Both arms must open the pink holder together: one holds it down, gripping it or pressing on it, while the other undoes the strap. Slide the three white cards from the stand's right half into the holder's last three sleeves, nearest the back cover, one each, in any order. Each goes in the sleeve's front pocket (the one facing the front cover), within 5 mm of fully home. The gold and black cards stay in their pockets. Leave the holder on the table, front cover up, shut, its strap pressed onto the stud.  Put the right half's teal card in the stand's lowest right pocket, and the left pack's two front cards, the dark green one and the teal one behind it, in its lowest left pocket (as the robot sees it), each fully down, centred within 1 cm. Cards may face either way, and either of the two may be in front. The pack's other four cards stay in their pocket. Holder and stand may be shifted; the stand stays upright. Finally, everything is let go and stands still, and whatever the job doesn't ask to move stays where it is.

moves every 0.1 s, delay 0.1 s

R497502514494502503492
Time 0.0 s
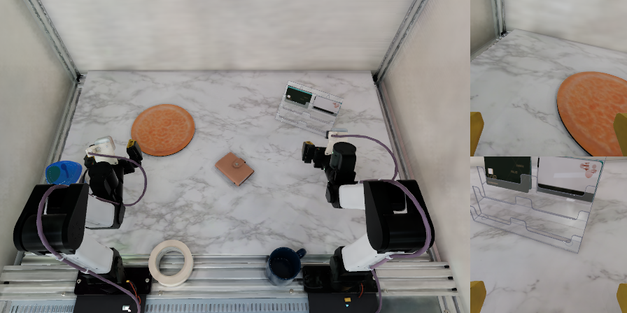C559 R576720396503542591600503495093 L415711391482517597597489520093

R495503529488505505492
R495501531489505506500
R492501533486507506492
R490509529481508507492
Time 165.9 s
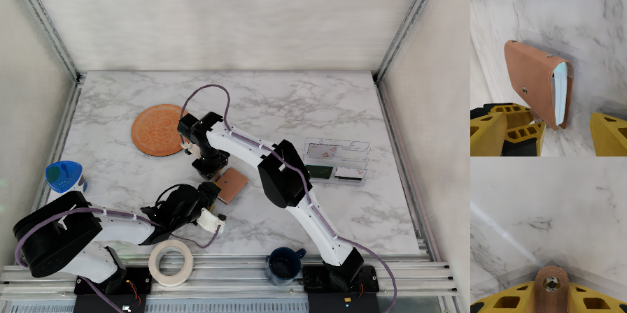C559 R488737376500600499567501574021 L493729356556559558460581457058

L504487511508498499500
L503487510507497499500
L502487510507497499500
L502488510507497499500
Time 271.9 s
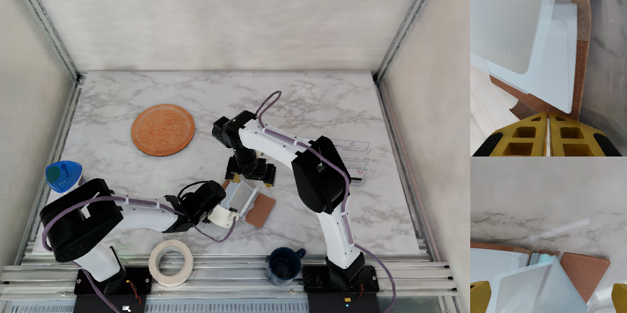C559 R519727364519598489595479476086 L492736359529576559455565439000

L493511496496500503500
R498501500 L494511496496500503500
R498501500 L494510496496501503500
R498501500 L494510496497501503500
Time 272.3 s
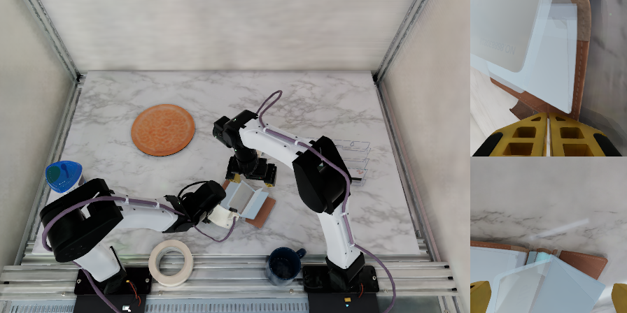C559 R519727364520597489595478476086 L492736359529576559455565439000

R498501500 L494511496496501503500
R498501500 L493511496496500503500
R498501500 L494511496496500503500
R498501500 L494510496496500503500
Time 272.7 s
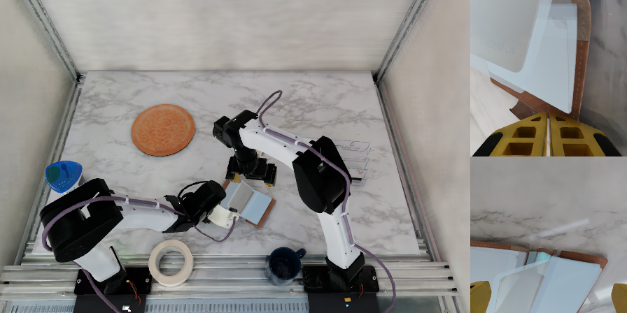C559 R519727364520597489595478476086 L492736359529576559455565439000

R498501501 L494510496496501503500
L494510496497501503500
L494510496496501503500
L493511496496500503500
L494510496496500503500
L494511496496500503500
L493511496496501504500
R495504502 L494511496496501503500
R491506504 L494510496496501503500
R488509506 L493511496496500503500
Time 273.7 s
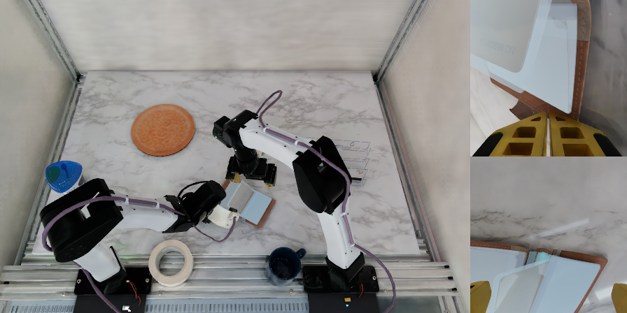C559 R519727364520597489595478476086 L492736359529576559455565439000

R486512507 L494510496496500503500
R484512508 L494511496496500503500
R484511509 L494510496496500503500
R482509509 L493511496496501504500
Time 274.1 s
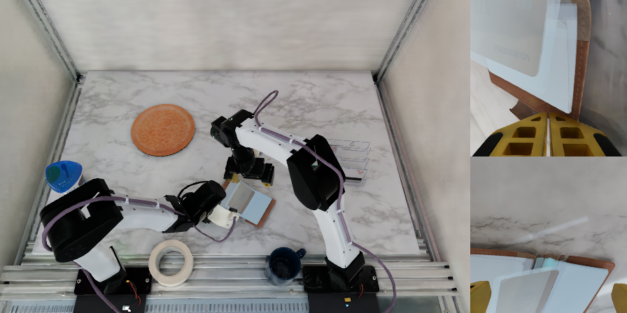C559 R518729365521597487594477477086 L492736359529576559455565439000

R480507510503501503500 L494510496496501503500
R482497508505501505500 L494511496496501503500
R483489505507500506500 L494511496496500503500
R489480498508500507500 L493511496496500503500
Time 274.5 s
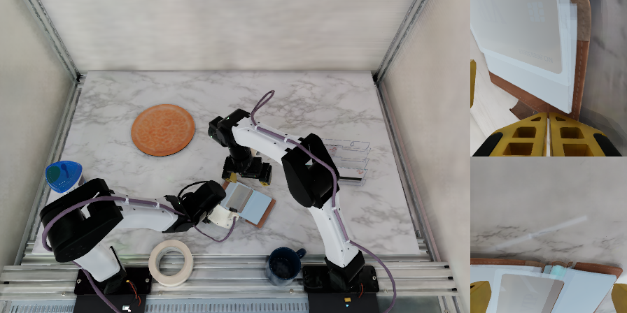C559 R517731367522597486594475477086 L492736359529576559455565439000

R493471494509500508500 L493511496496500503500
R493472495509500508500 L493511496496501503500
R489477501509501508500 L493511496496501504500
R487488503507501506500 L494511496496501503500
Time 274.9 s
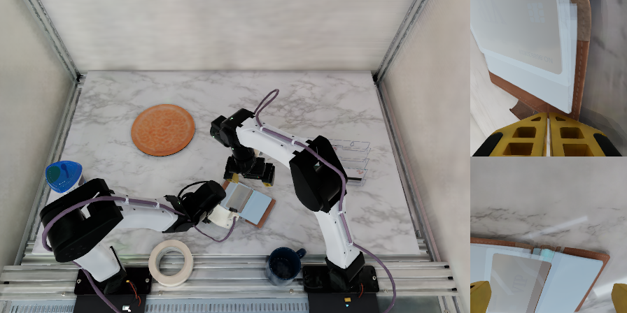C559 R518726364520597488595478476086 L492736359529576559455565439000

R488495503505500505500 L494511496496500503500
R488495503505500505500 L493511496496500503500
R488495503505500505500 L494510496496500503500
R488495503505500505500 L494510496497501503500
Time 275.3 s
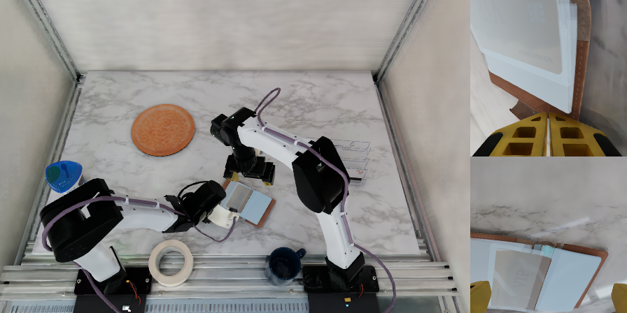C559 R518725364519597489595478476086 L492736359529576559455565439000

R490496504505500505500 L493510496496501503500
R492496506504501504500 L493511496496500503500
R495498505503501503500 L494511496496500503500
R497500504 L494510496496500503500
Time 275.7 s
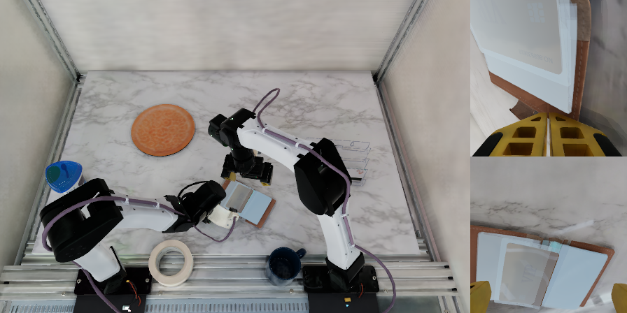C559 R516724364517598492595482475086 L492736359529576559455565439000

R498500503 L493511496496501504500
L494510496497501503500
L494510496497501503500
L494510496496500503500
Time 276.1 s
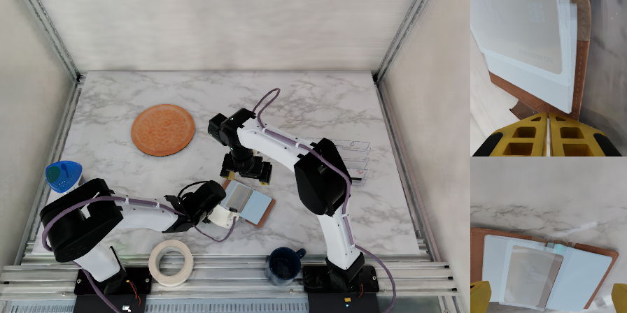C559 R515724365516599493595483475086 L492736359529576559455565439000

R515497504502499502476 L494511496496500503500
R529494508503498504476 L494511496496500503500
R540491510505496505487 L493510496496501503500
R531492513505496505500 L494510496496501503500
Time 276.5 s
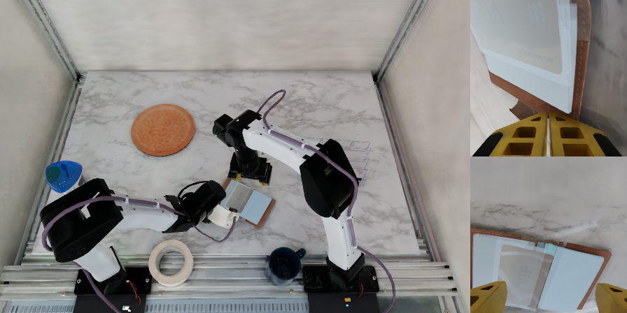C559 R520723364514599494595485474062 L492736359529576559455565439000

R529494514505494505475 L494511496496501503500
R531497514505492505475 L494511496496500503500
R539497514505492505488 L493511496496500503500
R531496513505493504500 L494510496496500503500
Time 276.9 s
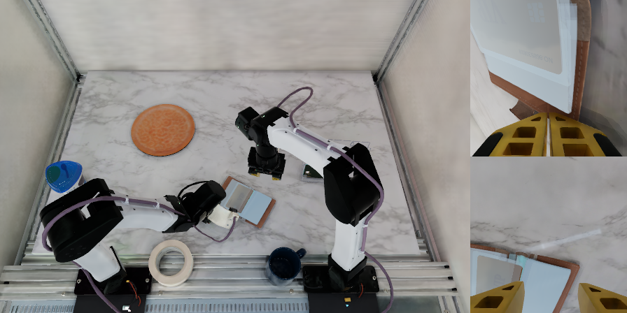C559 R530720367508600499596492474037 L492736359529576559455565439000

R529496513505492504481 L493510496496501504500
R531498511505491504481 L493511496496501504500
R540500510505491504490 L493511496496501503500
R531499510504493503500 L494510495496500503500
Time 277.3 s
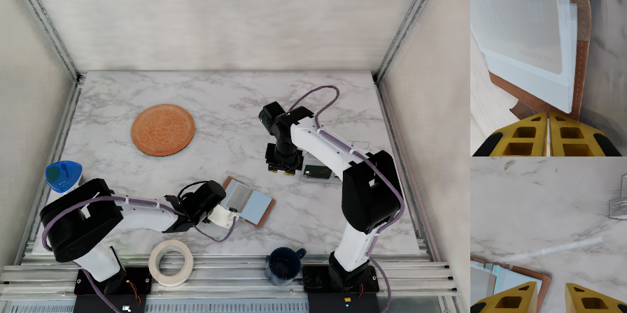C559 R541718369504600504597497477019 L492736359529576559455565439000

R530499509504492501494 L494511495496500503500
R531501508503491501494 L493511496496500503500
R540502505502492500500 L493511496496501503500
R532501506502494500500 L494510496497501503500
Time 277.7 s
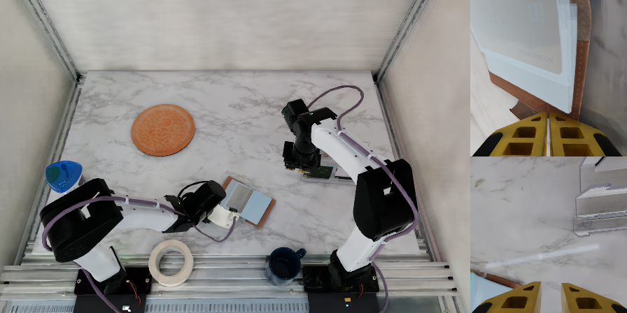C559 R552717371502600507598500479013 L492736359529576559455565439000

R530500506503493500495 L494511496496501503500
R533502505503492500495 L494510496496500503500
R542502504503492500500 L493511495496500503500
R533502505503493499500 L494511496496500503500
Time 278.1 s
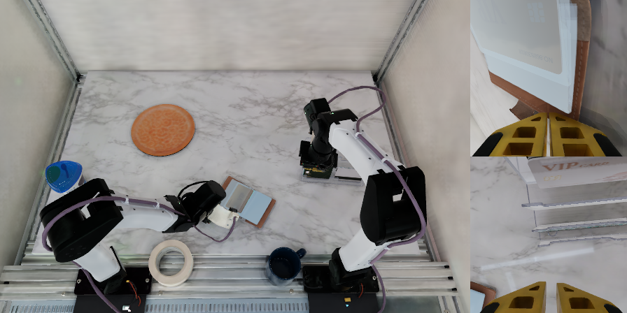C559 R564716371502600509598500480007 L492736359529576559455565439000

R531501505503491500494 L494511496496501504500
R533503505503491500494 L493511496496501504500
R539503505503492500500 L494510496496501503500
R539504506503493499500 L494510496496500503500
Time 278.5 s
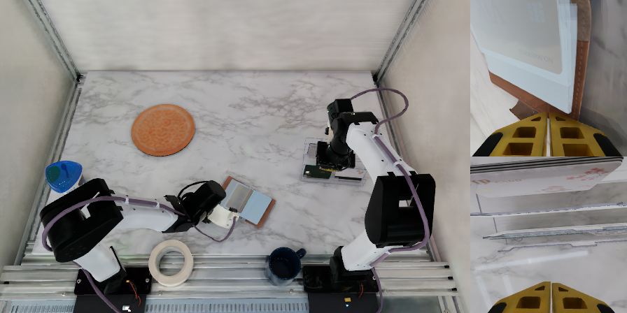C559 R575716371502599510598500482000 L492736359529576559455565439000

R531504506503492500500 L493511496496500503500
R525505506502492500500 L493511496496500503500
R518505505501493500500 L493511496496501504500
R515506505501494500500 L494510496496501503500
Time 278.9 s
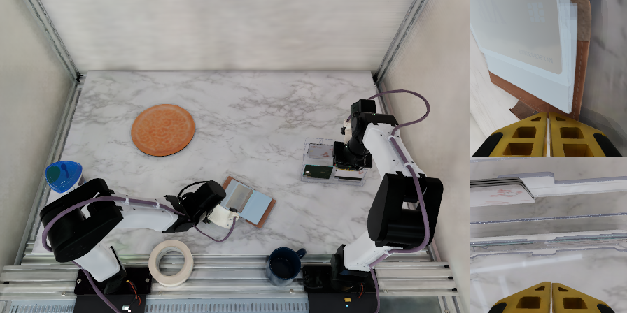C559 R585716372502599512599500484000 L492736359529576559455565439000

R513507506501495501500 L494511495496501503500
R513508506500496501500 L493511495496500503500
R512508506500496501500 L493511496496500503500
R511509506500496501500 L494510496496501503500
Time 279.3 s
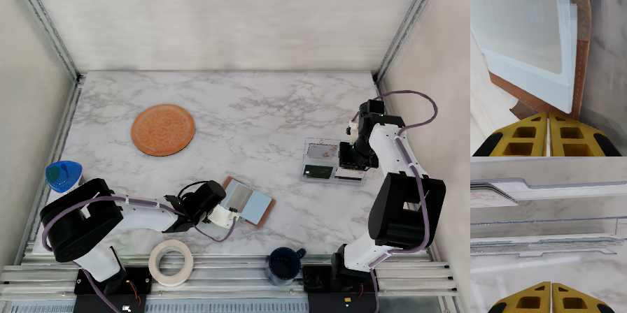C559 R589716372502599513599500485000 L492736359529576559455565439000

R511510507500497501500 L493511495496501504500
R512510507499497500500 L493511496496501504500
R509510507499497500500 L493511496496500503500
R507510507499497501500 L493511496496500503500
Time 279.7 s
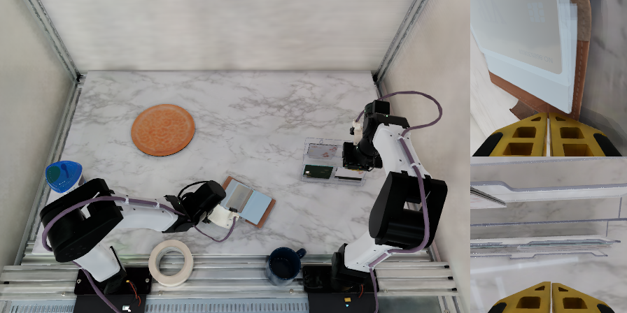C559 R591716372502599514599500486000 L492736359529576559455565439000

R505508507500497501500 L493511495496500503500
R505508507 L494511496496501503500
R504508507 L494510496496501503500
R504508507 L493511496496501504500
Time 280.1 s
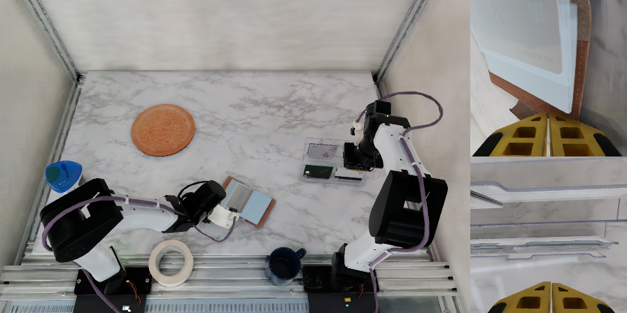C559 R592717372502599514599500486000 L492736359529576559455565439000

R503506506 L493511495496500503500
R502503504 L494511495496500503500
R501499504 L493511495496500503500
R501498503 L493510496496501503500
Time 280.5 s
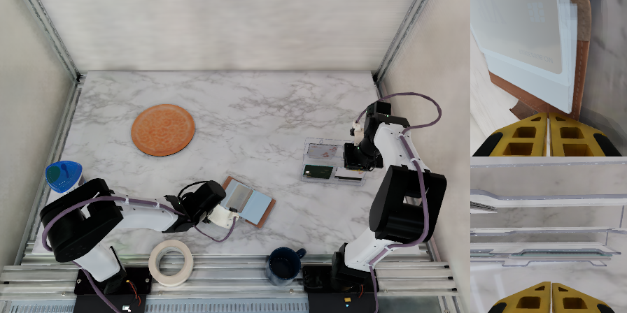C559 R593719373500599513599501488000 L492736359529576559455565439000

R500499502 L494510496496501503500
R500499501 L493511496496500504500
L494511495496500503500
L493510496496500503500
R502503502499500500500 L494510496496501503500
R503506503497500500500 L494511496496501503500
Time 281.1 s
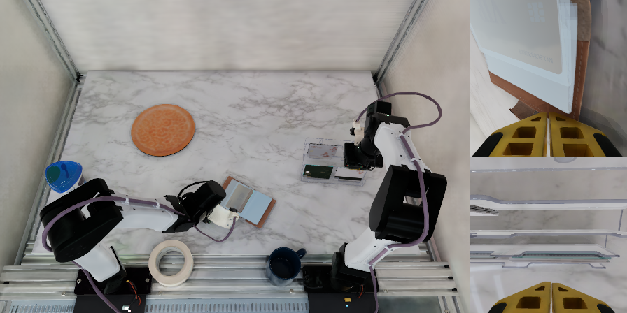C559 R593719373500599513599501489000 L492736359529576559455565439000

R503506502 L493511495496501503500
R503507501 L494510496496500503500
R503506500498500500500 L493511495496500503500
R503506501 L493511496496501504500
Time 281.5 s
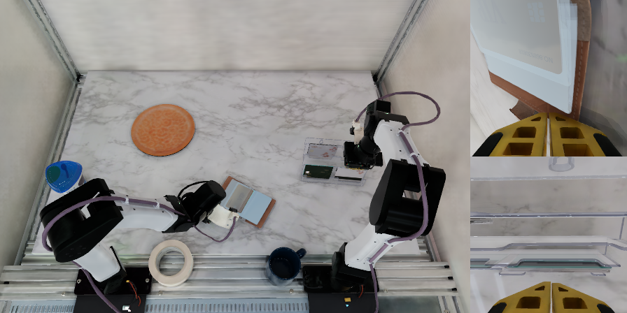C559 R594720375500599511599501488000 L492736359529576559455565439000

R504507502497500500500 L493511496496501504500
R504507502497500500500 L493511495496501503500
R504507502 L494510496496500503500
R503505500 L494510496496500503500
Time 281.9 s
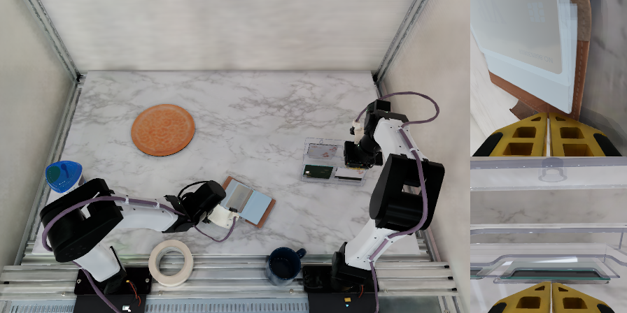C559 R595723376500600509599502488000 L492736359529576559455565439000

R501502499 L493511495496501503500
R501501498 L493511496496501504500
R501501498 L493511496496500503500
R501501498 L494511496496500503500
R501501498 L494511495496500503500
R501501498 L493510495496501503500
L493510496496501503500
L493511495496501504500
L493511495496500503500
R500502499498500500500 L493511495496500503500
R500503498 L493511496496501503500
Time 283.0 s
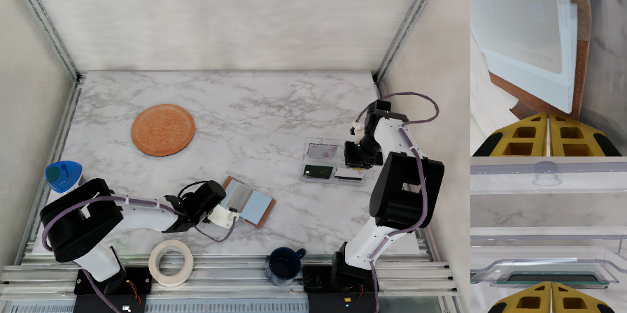C559 R595723376499600509599502488000 L492736359529576559455565439000

R500503498 L494510496496501503500
R500503498 L494510496496501503500
R500503498 L493511495496500503500
R500503498 L494511495496500503500
R500503498 L493510496496500503500
R500503498 L493511496496501503500
R500503498 L493511496496501504500
R500503498 L494510495496501503500
R500503498 L494510495496500503500
R499503495 L494511496496500503500
R499502492 L493511496496501503500
R499501490 L493510496496501503500
R499501487 L493511495496501503500
R498501484 L494511496496500503500
R498500482 L493511495496500503500
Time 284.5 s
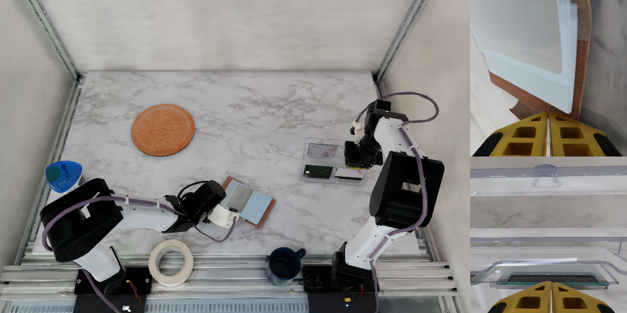C559 R595723376499600509599502488000 L492736359529576559455565439000

R498500483 L493510496496500503500
R498500483497500501500 L493511496496501504500
R498500484497500501500 L494510496496501503500
R498500484497500501500 L494511495496501503500
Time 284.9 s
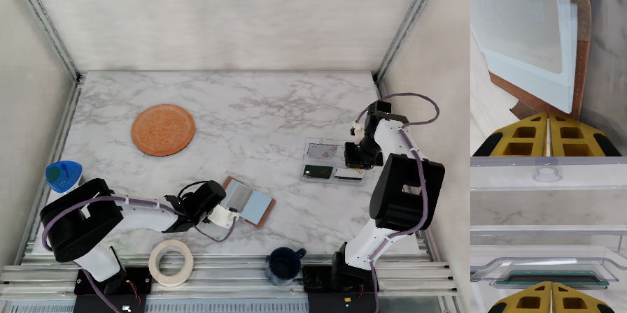C559 R595723376500599510599501489000 L492736359529576559455565439000

R500500500500500500500 L493511495496500503500
L493511495496500503500
L493511496496501503500
L493511496496501503500
L493511495496501504500
L493511495496500503500
L494511496496500503500
L493511495496500503500
L493511495496501503500
L493510496496501503500
L493511495496501504500
L493511495496500503500
R500499505 L493510496496500503500
R501498509501500500500 L493510496496500503500
R501499509 L494511495496501503500
R501495509502500500500 L494511495496501503500
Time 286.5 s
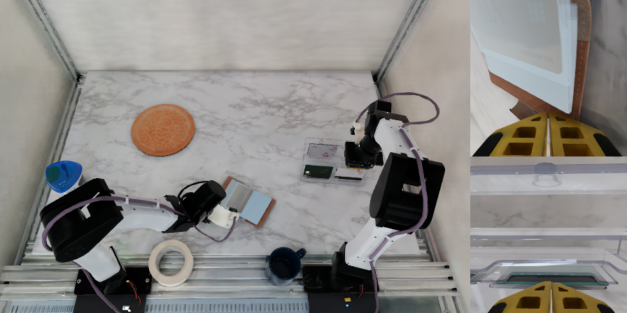C559 R595723376499600510599502489000 L492736359529576559455565439000

R501492510504500499500 L493511495496501503500
R501487511505500499500 L493511496496500504500
R501483510507500498500 L493511495496500503500
R501483510507500498500 L493510496496501503500
R501485509506500498500 L493511496496501504500
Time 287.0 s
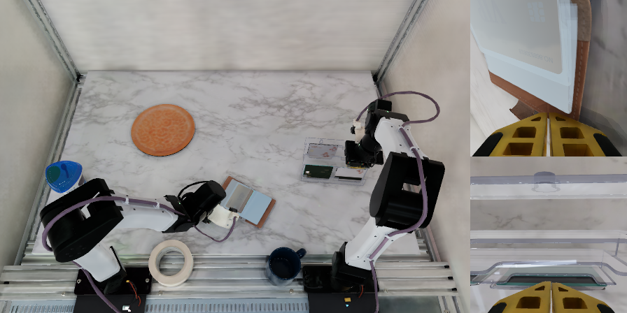C559 R595723377499599510599502489000 L492736359529576559455565439000

R500485509506500498500 L494510496496501503500
R500485509506500499500 L494511495496500503500
R500485509506500499500 L493511495496500503500
R500485509506500499500 L493511495496501503500
R500486508506500499500 L493511496496501503500
R500488506505500499500 L493511495496501504500
R500493503503500499500 L494511495496500503500
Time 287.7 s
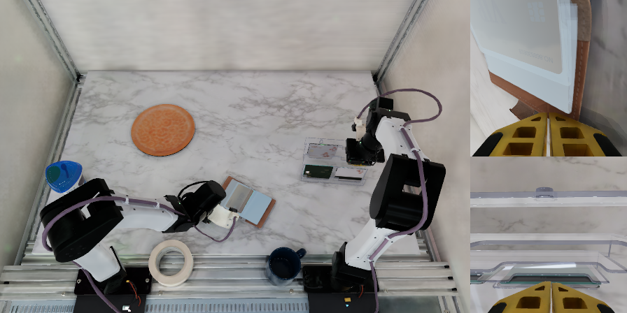C559 R596720378500599514599501489000 L492736359529576559455565439000

R500498502 L493511496496500503500
L493511496496501503500
L493510496496501503500
L494510495496501503500
R499503496 L493511495496500503500
R499504494498500501500 L493511495496500503500
R498504492 L494511495496501503500
R498506489 L494511495496501503500
R497507487497500501500 L493510496496501503500
R497508485497500501500 L493511496496500503500
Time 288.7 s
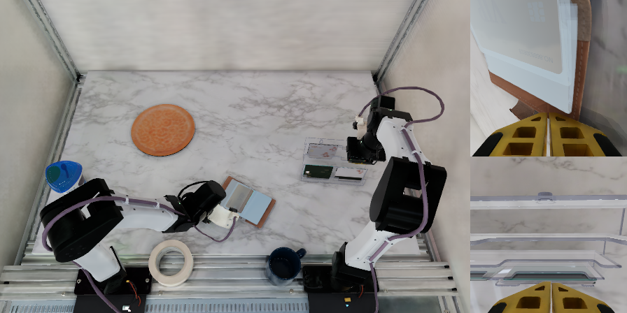C559 R596719378501599515599501489000 L492736359529576559455565439000

R497508486496500501500 L493511495496500504500
R498508488497500501500 L493511495496501503500
R498507490497500500500 L493511495496501503500
R498507491 L493511495496501504500
